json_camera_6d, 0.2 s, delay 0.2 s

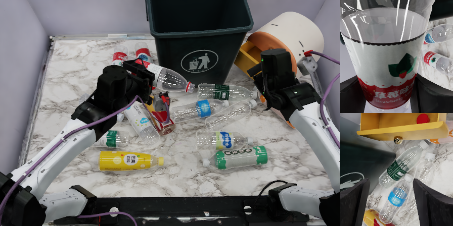R 283 -108 877, 27 -41 87, 61 78 18, 65. L -89 -129 854, 51 -53 68, -13 73 67, 52. Camera 974, 0 -48 -87
{"right": {"position": [0.283, -0.108, 0.877], "rotation": [0.748, -0.483, -0.455, 0.607, 0.775, 0.175], "gripper": 0.065}, "left": {"position": [-0.089, -0.129, 0.854], "rotation": [0.850, 0.430, -0.305, -0.130, 0.731, 0.670], "gripper": 0.052}}

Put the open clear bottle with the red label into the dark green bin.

{"right": {"position": [0.186, -0.064, 0.822], "rotation": [0.988, -0.135, -0.070, 0.143, 0.676, 0.723], "gripper": 0.065}, "left": {"position": [-0.089, -0.129, 0.854], "rotation": [0.850, 0.430, -0.305, -0.130, 0.731, 0.670], "gripper": 0.038}}
